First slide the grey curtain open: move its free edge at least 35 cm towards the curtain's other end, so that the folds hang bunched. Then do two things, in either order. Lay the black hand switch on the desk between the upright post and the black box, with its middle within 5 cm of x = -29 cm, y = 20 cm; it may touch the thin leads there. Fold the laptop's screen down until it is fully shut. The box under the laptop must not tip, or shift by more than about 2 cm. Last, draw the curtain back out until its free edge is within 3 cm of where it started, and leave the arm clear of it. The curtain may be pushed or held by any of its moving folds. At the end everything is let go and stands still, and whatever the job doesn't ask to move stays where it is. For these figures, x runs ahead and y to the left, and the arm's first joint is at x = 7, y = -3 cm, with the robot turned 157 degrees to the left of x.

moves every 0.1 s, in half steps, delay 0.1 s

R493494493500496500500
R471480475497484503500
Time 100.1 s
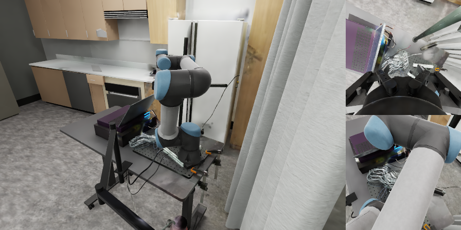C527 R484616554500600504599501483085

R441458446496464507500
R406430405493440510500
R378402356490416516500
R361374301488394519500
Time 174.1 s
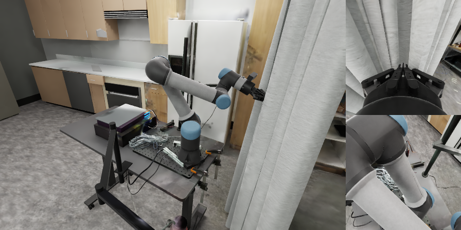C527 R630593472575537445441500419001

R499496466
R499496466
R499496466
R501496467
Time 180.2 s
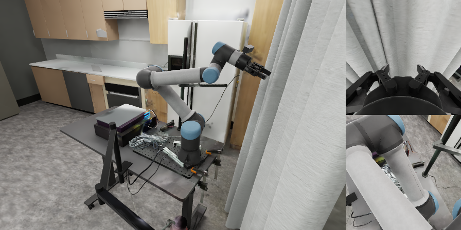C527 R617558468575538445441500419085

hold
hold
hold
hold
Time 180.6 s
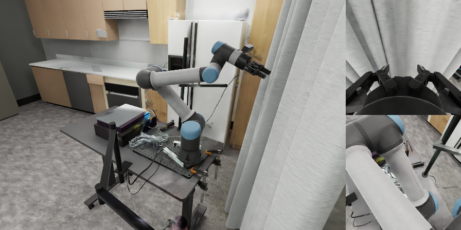C527 R616557468575537445441501419085

hold
hold
hold
hold
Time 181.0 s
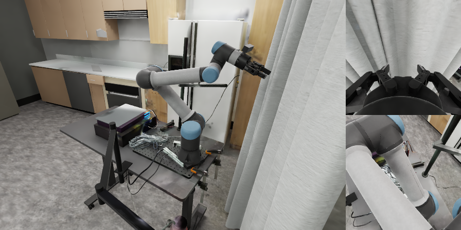C527 R617557468575537445441501419085

hold
hold
hold
hold
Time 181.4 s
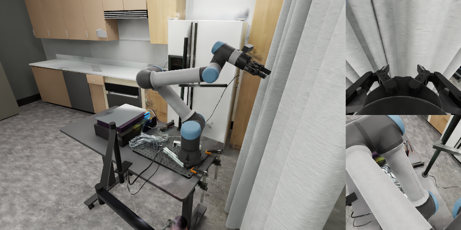C527 R617557468575537445441501419085

hold
hold
hold
hold
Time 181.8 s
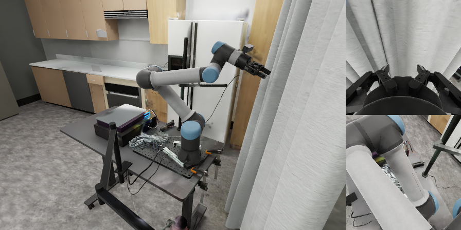C527 R617557468575537445441501419085

done
